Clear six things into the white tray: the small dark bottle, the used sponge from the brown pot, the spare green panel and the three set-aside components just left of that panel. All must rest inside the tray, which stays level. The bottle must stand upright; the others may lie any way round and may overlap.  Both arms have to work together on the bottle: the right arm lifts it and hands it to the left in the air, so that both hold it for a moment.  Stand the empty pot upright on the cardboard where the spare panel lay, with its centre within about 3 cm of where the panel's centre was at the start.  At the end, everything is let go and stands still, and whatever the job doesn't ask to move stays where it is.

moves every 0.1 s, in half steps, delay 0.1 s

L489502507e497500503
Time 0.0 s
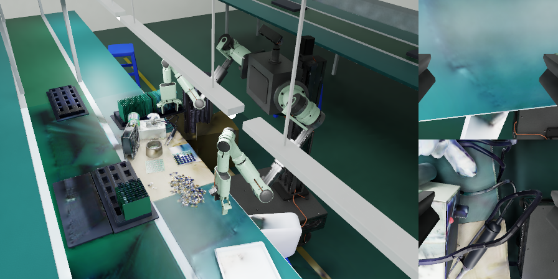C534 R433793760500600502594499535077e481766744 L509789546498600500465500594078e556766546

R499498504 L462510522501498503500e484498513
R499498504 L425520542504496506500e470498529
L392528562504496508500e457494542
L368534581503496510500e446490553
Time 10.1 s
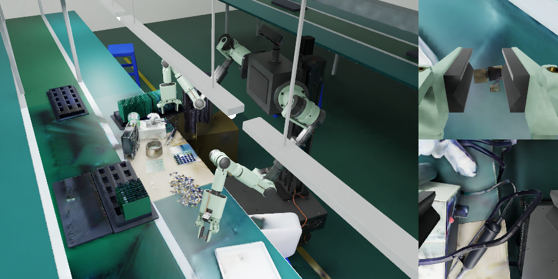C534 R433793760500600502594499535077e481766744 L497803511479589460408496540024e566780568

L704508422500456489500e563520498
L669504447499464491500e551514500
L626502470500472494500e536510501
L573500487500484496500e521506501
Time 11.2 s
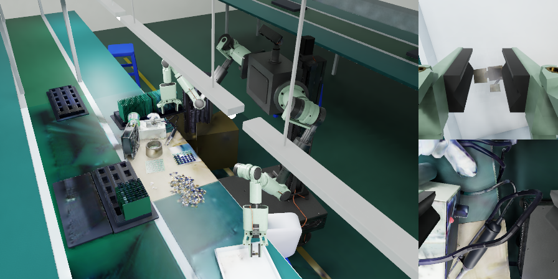C534 R433793760500600502594499535077e481766744 L544804495502590456400505506024e580784567

L502518501
L502518501
L500524500
L502516501
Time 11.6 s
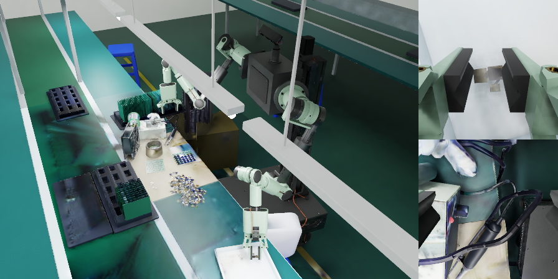C534 R433793760500600502594499535077e481766744 L544808494502590456400505506024e583785570

L502508501
L500508500
L500506500500500500514
L502502501500500500510e507500492
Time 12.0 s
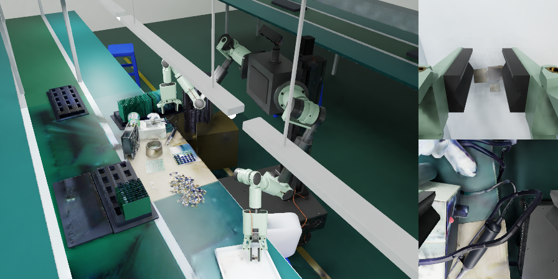C534 R433793760500600502594499535077e481766744 L544810494502590456400505506024e584786571

L502500501500500500507e506498489
hold
hold
hold
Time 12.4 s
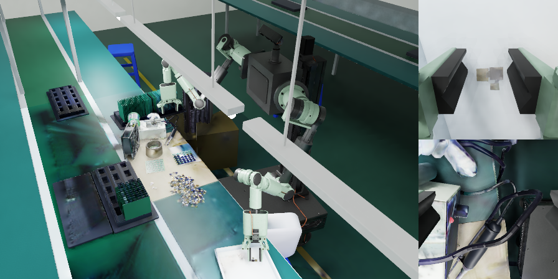C534 R433793760500600502594499535077e481766744 L544811494502590456400505506033e585786570

L500488500
L501476498
L499474497
L498474499
L500472500
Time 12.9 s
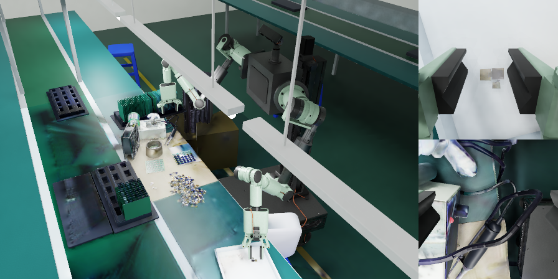C534 R433793760500600502594499535077e481766744 L544807494502590456400505505033e583785568

L500472500
L498472499
L498472499
L500480500
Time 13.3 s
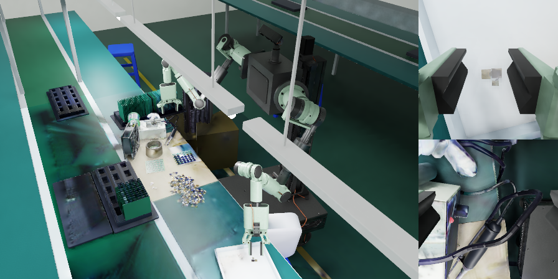C534 R433793760500600502594499535077e481766744 L544802495502590456400505506033e580784565

L500492500
hold
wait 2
L487500501500504500500e494498498
L447502506502518501500e484496496
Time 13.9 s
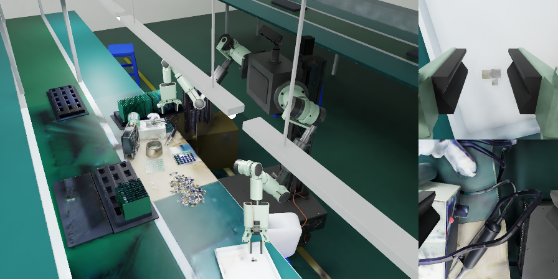C534 R433793760500600502594499535077e481766744 L544799495502590456400505506033e579783564

L396502517502536501500e472492496
L347502533499552502500e461488496
L309502555499566502500e450482496
L284502586501576503500e439478497
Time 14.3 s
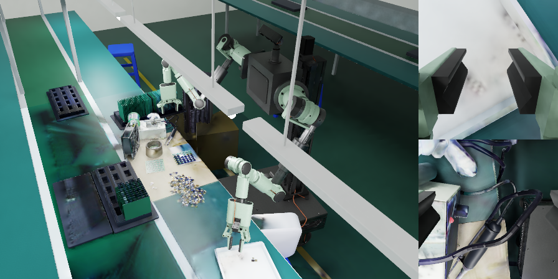C534 R433793760500600502594499535077e481766744 L523800498490590457405504531033e573781563

L270500619500582504500e433472496
L270500654500588504500e430466498
L285500683500590504500e425462500
L308502702501588503500e425456502
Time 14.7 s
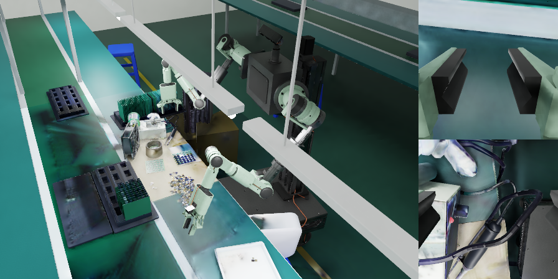C534 R433793760500600502594499535077e481766744 L474800524465590472442503582033e559775562

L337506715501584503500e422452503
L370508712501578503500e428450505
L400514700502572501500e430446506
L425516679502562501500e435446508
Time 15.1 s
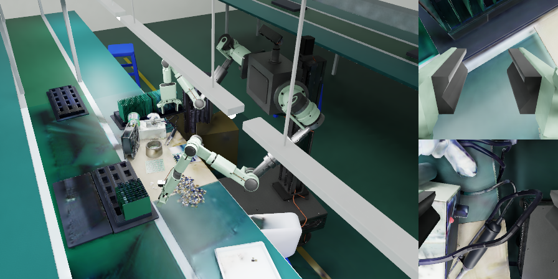C534 R433793760500600502594499535077e481766744 L435803575454589504511502599033e542764563

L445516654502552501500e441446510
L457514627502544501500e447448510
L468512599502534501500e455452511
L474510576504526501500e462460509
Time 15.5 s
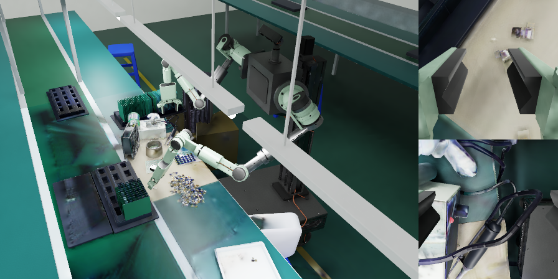C534 R433793760500600502594499535077e481766744 L425806604459589520545501589033e530754564

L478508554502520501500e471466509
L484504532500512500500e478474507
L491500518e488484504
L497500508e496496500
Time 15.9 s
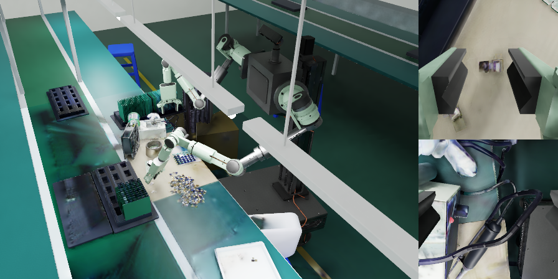C534 R433793760500600502594499535077e481766744 L420808617462588528559500581033e524747566

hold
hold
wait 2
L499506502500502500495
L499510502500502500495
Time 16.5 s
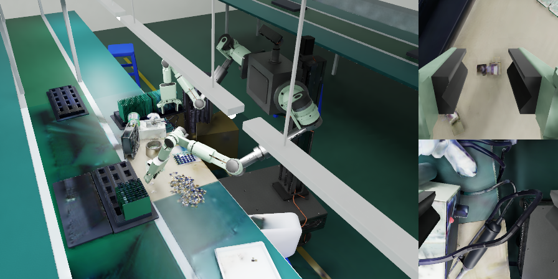C534 R433793760500600502594499535077e481766744 L420808618462588528559500580033e523746567

L499510502500500500495
L499508502500500500495
L499508502500500500495
L499508502500500500495
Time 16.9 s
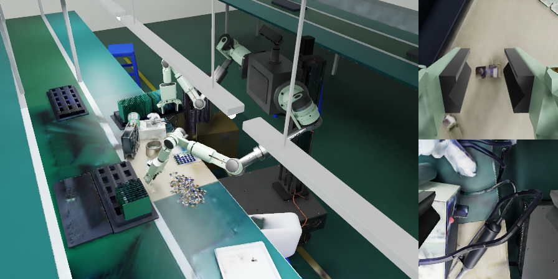C534 R433793760500600502594499535077e481766744 L420810618462588528560500580027e523746567

L500508500
L500504500
L500504500
L500504500
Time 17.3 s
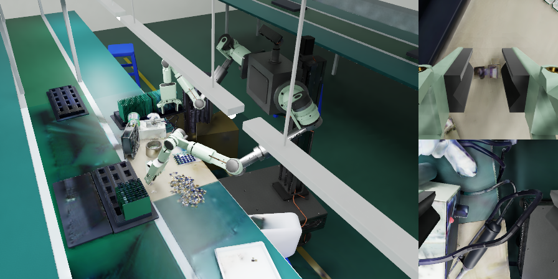C534 R433793760500600502594499535077e481766744 L420811619462588528559500580023e523747568

L500506500
L500504500
L501504498
L500506500
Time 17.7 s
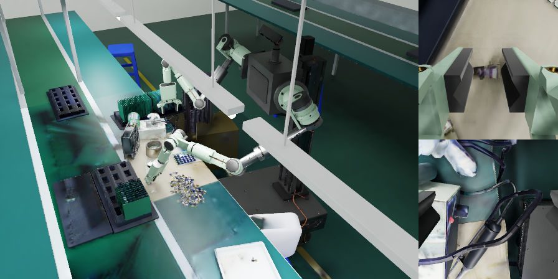C534 R433793760500600502594499535077e481766744 L420812619462588528560500580023e524747568

L500506500
L502504501
L500504500
L500504500
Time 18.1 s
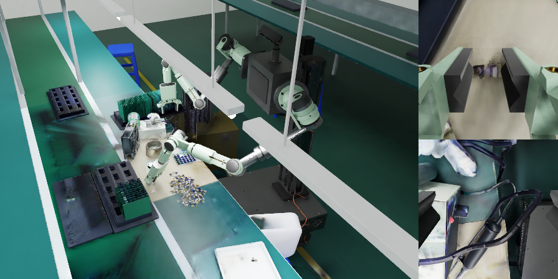C534 R433793760500600502594499535077e481766744 L420813619462588528559500580023e524747568

L500504500
L500506500
L500504500
hold
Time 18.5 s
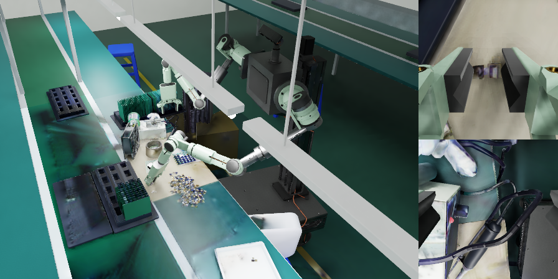C534 R433793760500600502594499535077e481766744 L420814619462588528559500580023e524748568

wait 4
L500502500500500500495
L500502500500500500495
L500502500500500500495
L502504501500500500495
L503500499500500500495
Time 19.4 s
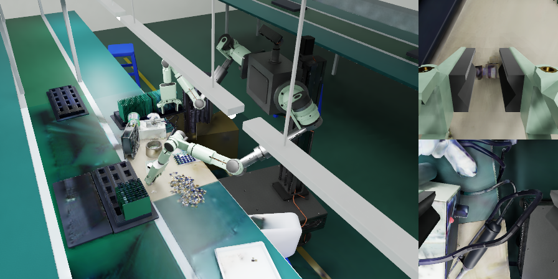C534 R433793760500600502594499535077e481766744 L419814619462588529559499580019e524748568

L501502498500500500495
L501502498500500500495
L502500501500500500495
L501502498500500500495
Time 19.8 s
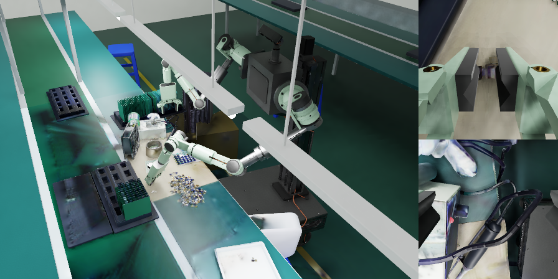C534 R433793760500600502594499535077e481766744 L419814619461588529560500580013e524748568

L501502498500500500495
L502500501500500500495
L502500501500500500495
L500500500500500500495
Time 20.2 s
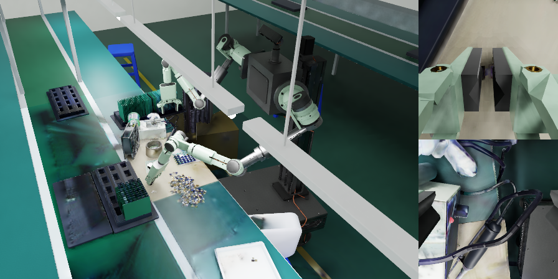C534 R433793760500600502594499535077e481766744 L419814619461587529560500580008e524748568

L500502500500500500495
L500500500500500500509
hold
hold
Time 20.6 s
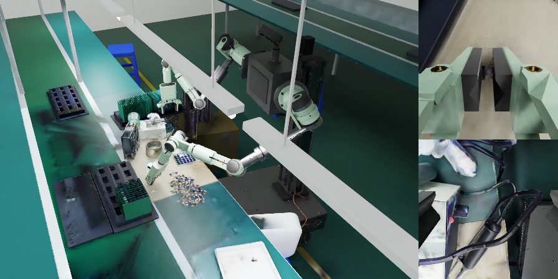C534 R433793760500600502594499535077e481766744 L419814619461588529559500580008e524748568

hold
L500488500
L500476500
L497478501
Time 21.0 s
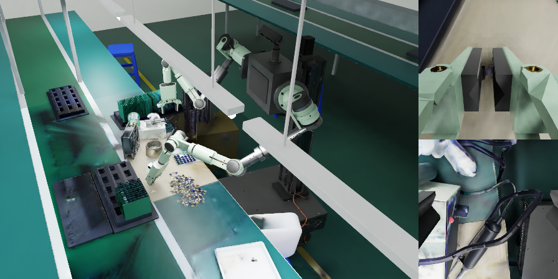C534 R433793760500600502594499535077e481766744 L420813618462588529560500580008e524748568

L497478501
L500472500
L498470499
L497470501
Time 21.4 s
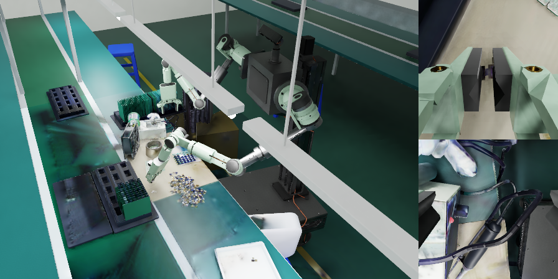C534 R433793760500600502594499535077e481766744 L420809618462588528560500580008e523746567

L497470501
L498480499
L498494499
hold
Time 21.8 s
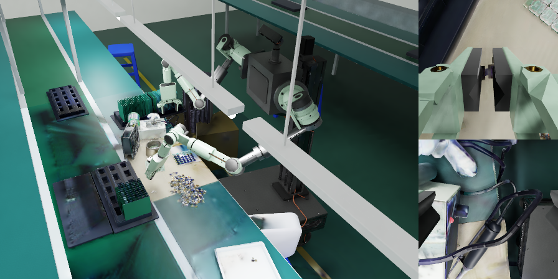C534 R433793760500600502594499535077e481766744 L420804619462588528560500580008e522745566

hold
L497496501
L497496501
hold
L501498496e502502501
L507496488500496500500e510512497
L514492473502492501500e520526492
L522488453506488502500e535540487
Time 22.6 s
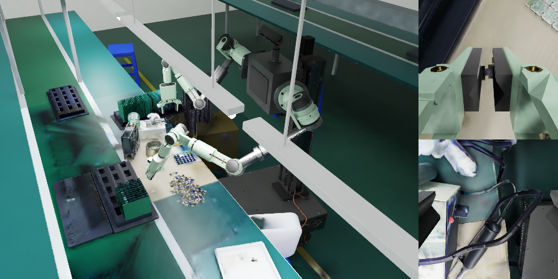C534 R433793760500600502594499535077e481766744 L421803617461588528558500581008e524747565

L529486428506480502500e546550485
L536486396504472501500e555556484
L549488362504466501500e565562486
L566492328504456500500e576566485
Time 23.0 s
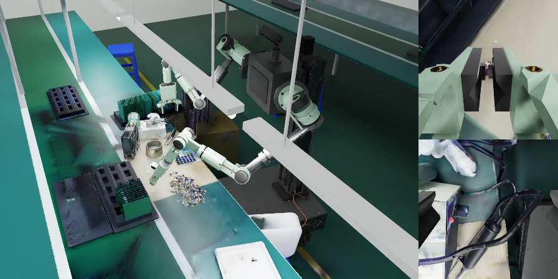C534 R433793760500600502594499535077e481766744 L426800602456586525546498589008e533756563

L590500299503446499500e583564488
L620506276501438498500e591562491
L655514265500432494500e595558492
L690520270499428491500e596550495
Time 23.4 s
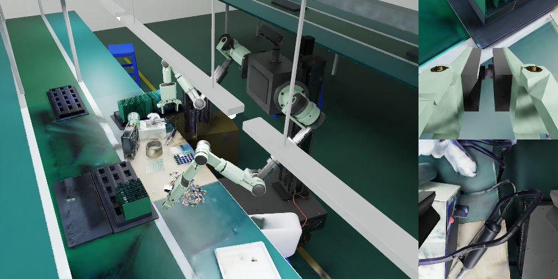C534 R433793760500600502594499535077e481766744 L450799552450586504501496600008e553771560

L718522286500426489500e594544499
L735522314500428487500e589536501
L737518349499432487500e581530505
L722512386498438489500e573522506
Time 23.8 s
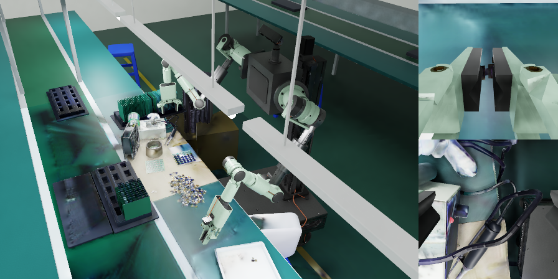C534 R433793760500600502594499535077e481766744 L491802512460590481454498589008e570780560

L691506424499450491500e560516505
L643504453500464494500e542510503
L582502475500478496500e523504502
L528500493501492498500e506502500
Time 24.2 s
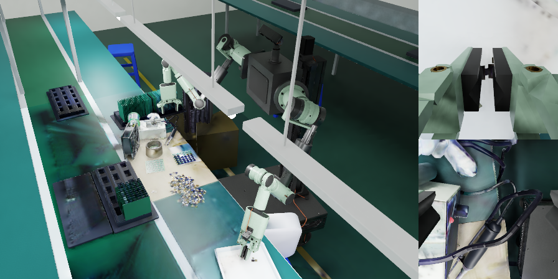C534 R433793760500600502594499535077e481766744 L534804492477592467422503563008e584783561

L504500500
hold
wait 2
L500512500
L500522500
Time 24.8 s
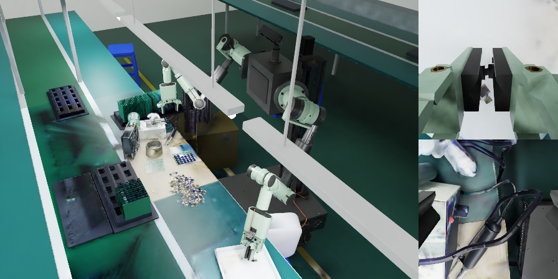C534 R433793760500600502594499535077e481766744 L536804492478592467421503561008e585784561

L500518500
L500518500
L500524500
L501516503
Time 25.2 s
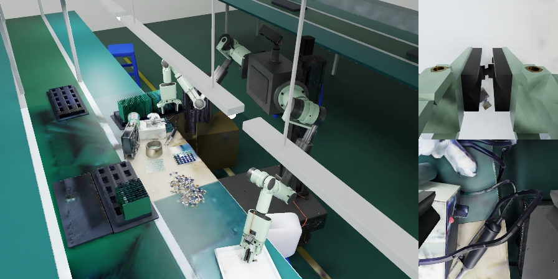C534 R433793760500600502594499535077e481766744 L535808492478592467421503561008e587785563

L502508501
L500510500
L500506500500500500514
L500502500500500500514
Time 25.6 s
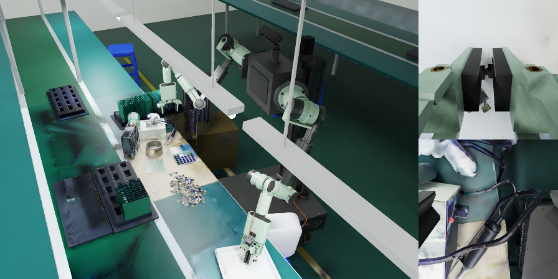C534 R433793760500600502594499535077e481766744 L536810492478592467421503561010e588785565

L500500500500500500510
hold
hold
hold
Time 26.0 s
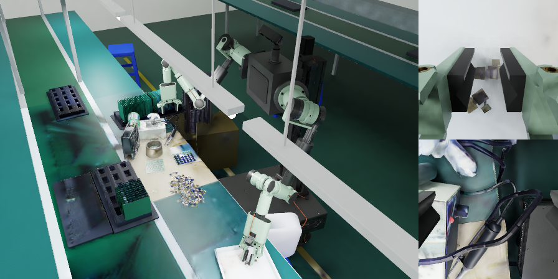C534 R433793760500600502594499535077e481766744 L536811492478592467421503561021e588785565

hold
L500488500
L500476500
L498474499
L498474499
L498472499
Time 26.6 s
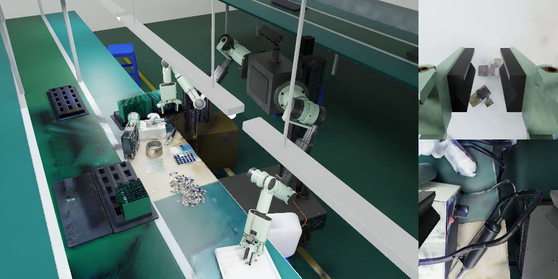C534 R433793760500600502594499535077e481766744 L536808492479592467421503561021e586784563

L498470499
L500472500
L500472500
L498480499
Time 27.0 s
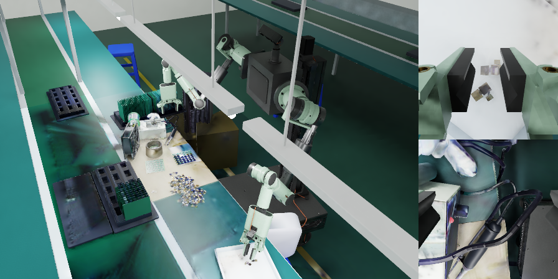C534 R433793760500600502594499535077e481766744 L536801492479592467421503561021e583783559

L498492499
hold
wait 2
L488500504e496500500
L457506518504504501500e486498503
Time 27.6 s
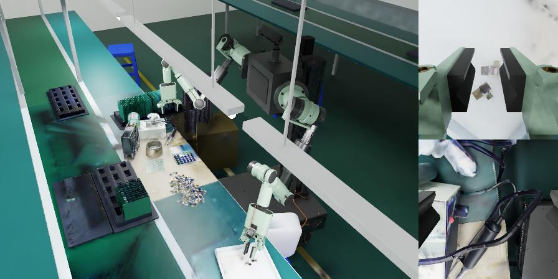C534 R433793760500600502594499535077e481766744 L536799492479592467421503561021e582782558

L418512538507510505500e470494506
L379516562509514505500e456492509
L348518587513516505500e441486510
L328516613516518504500e427480511
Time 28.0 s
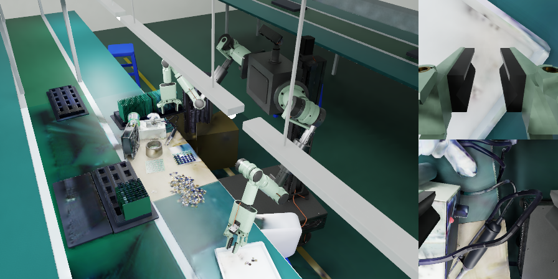C534 R433793760500600502594499535077e481766744 L515802502474593474425497566021e574780559

L316514639516518504500e419474517
L315512664515520501500e413468523
L327510683513518499500e409462528
L344508696512516496500e405454531
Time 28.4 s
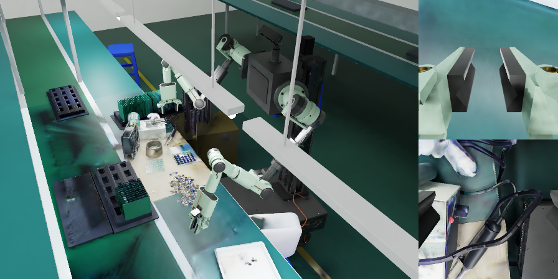C534 R433793760500600502594499535077e481766744 L476806534470595490434487574021e557774563

L367508698509514493500e404446535
L389508689503508491500e406440540
L411508676498502489500e409434543
L431510651493496489500e417430546
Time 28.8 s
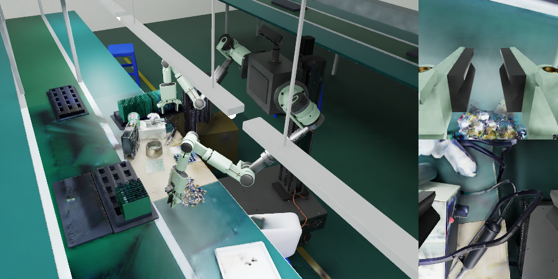C534 R433793760500600502594499535077e481766744 L449808577476597497438487577021e537763571

L445508620489490494500e426428549
L454506590486484497500e435428548
L460502562484480498500e441426551
L461492535482478502500e450428550
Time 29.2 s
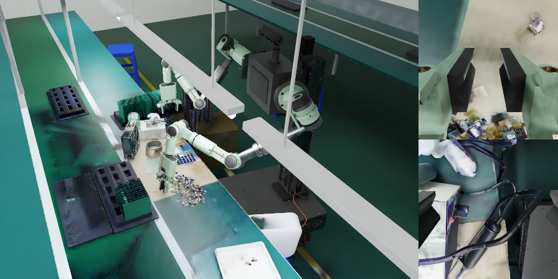C534 R433793760500600502594499535077e481766744 L438811601482597487429497571021e522748581

L461484513483476506500e457434546
L464480499484476509500e467440543
L467476492486478510500e473446537
L470476489488482508500e479456533
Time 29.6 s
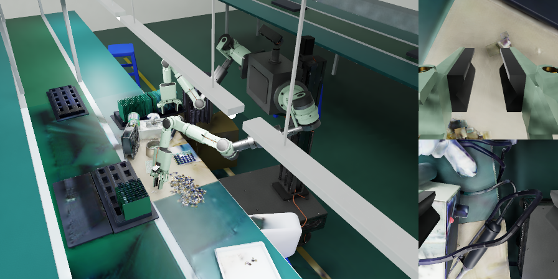C534 R433793760500600502594499535077e481766744 L431809603482595473418501558021e514736589

L476478489491486507500e487468525
L486486493496492505500e493482514
L494494498e499494504
hold
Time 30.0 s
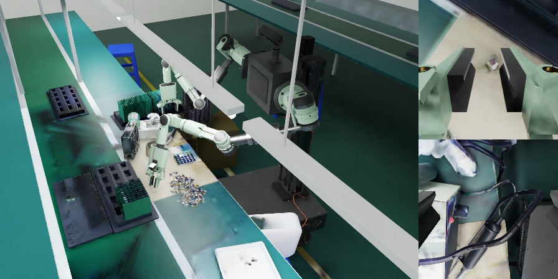C534 R433793760500600502594499535077e481766744 L426805601481592465413500549021e511729594

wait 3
L499508497
L500516496
L500514496
L499514497
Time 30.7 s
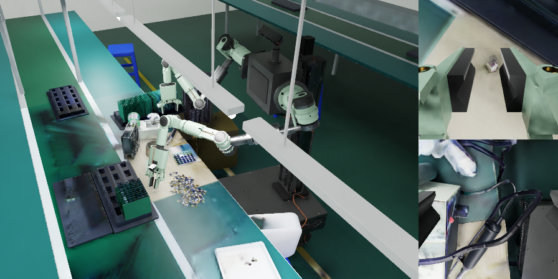C534 R433793760500600502594499535077e481766744 L426807601480592465412500548021e511730594

L499514497
L501512498
L500508500e497492497
L500508500e495488496
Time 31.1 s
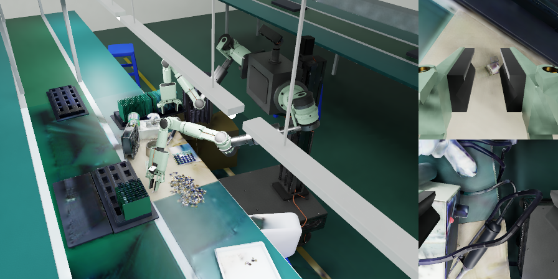C534 R433793760500600502594499535077e481766744 L426810601481592465412500548021e511730595

L499508497
L501510498
L501508498
L500508500
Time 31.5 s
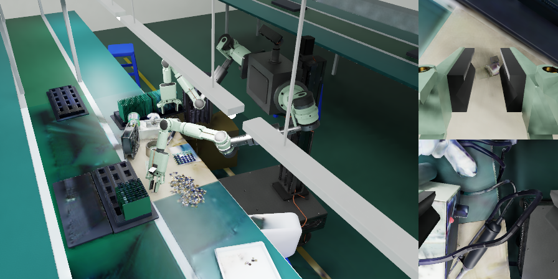C534 R433793760500600502594499535077e481766744 L426811600480592465412500548021e511729594

L500506500
L500504500
L500506500
L500506500e496490499
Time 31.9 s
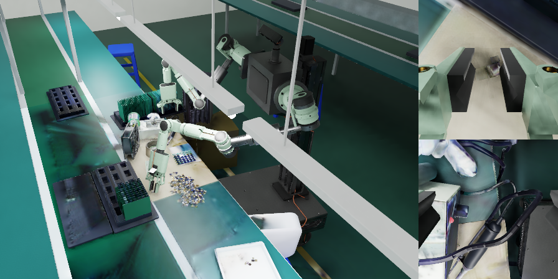C534 R433793760500600502594499535077e481766744 L426812600480592465412500548021e511730595

L500504500e494488498
L499502497
L500504500
L500504500
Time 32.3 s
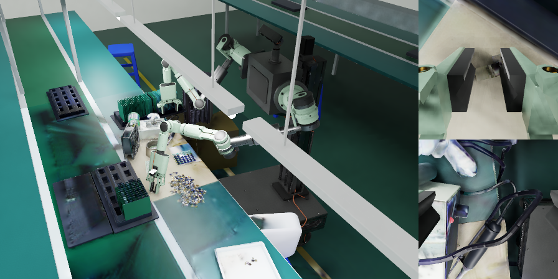C534 R433793760500600502594499535077e481766744 L426814600481592465412500548021e511729594

L500504500
L500506500
L500506500
L500504500e496490500
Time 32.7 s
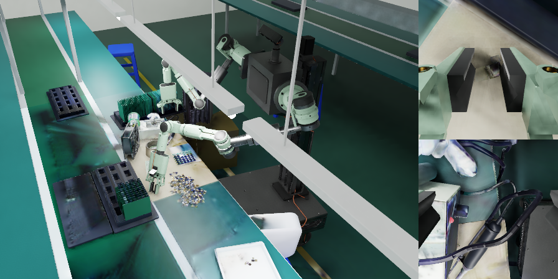C534 R433793760500600502594499535077e481766744 L425814600480592465412500548021e511729595

L500504500e496488500
L499506502
L501506503
L501506503
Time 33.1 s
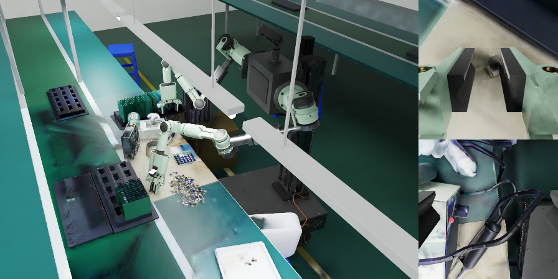C534 R433793760500600502594499535077e481766744 L425814600480591464413500549021e510728595

L499506502
L499504502
L500506500
L501506503
L499504502
